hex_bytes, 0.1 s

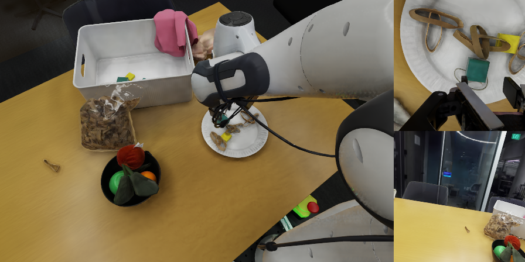R 85 688 460, 1 100 -1, -60 -1 -80, 46. Camera 763, 0 87 49, 100 0 0

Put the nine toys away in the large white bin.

80B7FC80A8107F9804754
